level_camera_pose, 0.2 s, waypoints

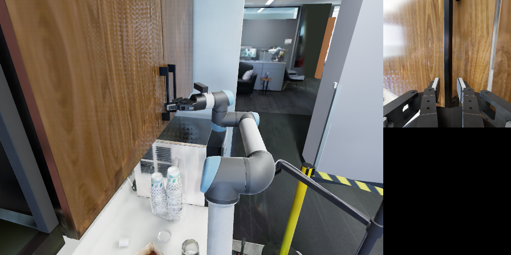R -92 294 853, -91 0 -41, -41 0 91, 28. Camera 1016, 0 42 91, 100 0 0
R477573463409500459459500591028

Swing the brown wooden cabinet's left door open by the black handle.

R478573463409500459459500591020
